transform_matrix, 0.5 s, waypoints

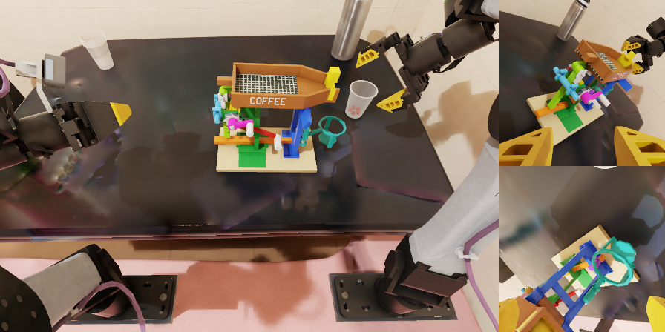R 382 -256 183, 28 55 -78, -60 -54 -59, 86. L 247 221 237, 62 -77 -17, -58 -59 55, 37. Camera -81 11 547, 57 -1 -82, -1 -100 0
right matrix: 0.752 -0.597 0.279 0.382 -0.634 -0.539 0.554 -0.256 -0.180 -0.594 -0.784 0.183; gripper: 0.086
left matrix: 0.526 -0.585 0.618 0.247 0.243 -0.593 -0.768 0.221 0.815 0.554 -0.170 0.237; gripper: 0.037

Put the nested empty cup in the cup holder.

right matrix: 0.855 0.114 0.506 0.413 -0.281 -0.717 0.637 -0.296 0.435 -0.687 -0.581 0.196
left gripper: 0.036
